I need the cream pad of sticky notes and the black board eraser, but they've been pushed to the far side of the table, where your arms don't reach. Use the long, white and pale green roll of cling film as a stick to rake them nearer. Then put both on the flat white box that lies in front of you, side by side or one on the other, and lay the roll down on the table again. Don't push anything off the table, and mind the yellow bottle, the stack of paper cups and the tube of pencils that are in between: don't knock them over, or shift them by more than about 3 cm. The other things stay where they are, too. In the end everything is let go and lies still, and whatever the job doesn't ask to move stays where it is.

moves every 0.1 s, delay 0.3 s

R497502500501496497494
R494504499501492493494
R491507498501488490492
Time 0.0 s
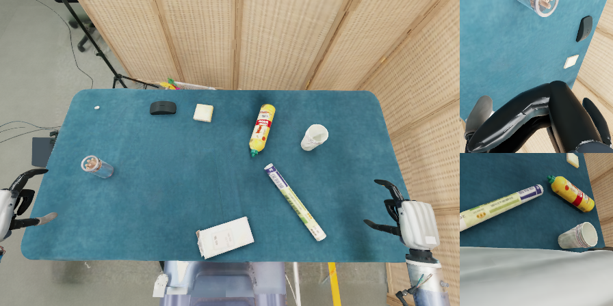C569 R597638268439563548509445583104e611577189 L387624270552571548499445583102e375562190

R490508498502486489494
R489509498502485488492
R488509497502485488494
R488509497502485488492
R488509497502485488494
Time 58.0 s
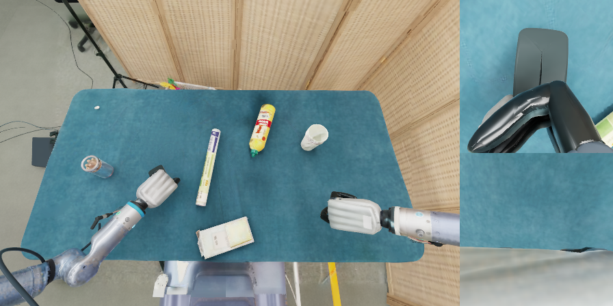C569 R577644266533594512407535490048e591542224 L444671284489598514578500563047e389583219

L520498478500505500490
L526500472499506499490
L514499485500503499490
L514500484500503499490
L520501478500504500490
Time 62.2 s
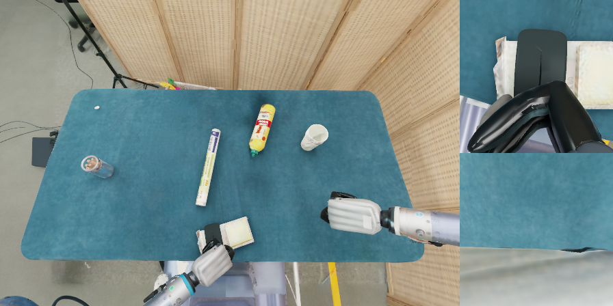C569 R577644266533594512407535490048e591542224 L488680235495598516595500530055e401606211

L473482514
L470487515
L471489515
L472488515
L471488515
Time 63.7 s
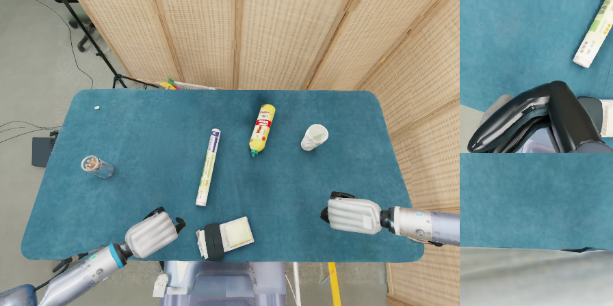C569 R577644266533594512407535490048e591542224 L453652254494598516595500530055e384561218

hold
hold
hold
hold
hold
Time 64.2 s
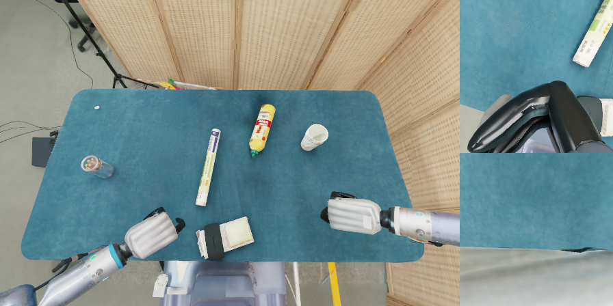C569 R577644266533594512407535490048e591542224 L454652254495599516595500530055e384561218

hold
hold
hold
hold
hold
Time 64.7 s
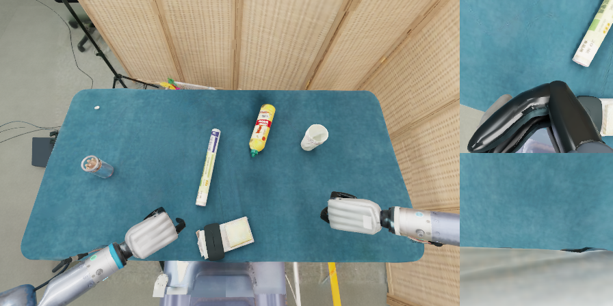C569 R577644266533594512407535490048e591542224 L454652254495599516595500530055e384561218

hold
hold
hold
hold
hold
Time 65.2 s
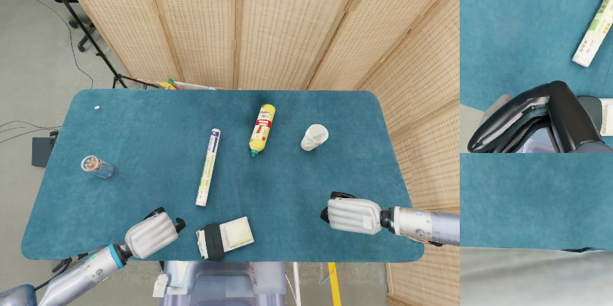C569 R577644266533594512407535490048e591542224 L454652254495599516595500530055e384561218

done
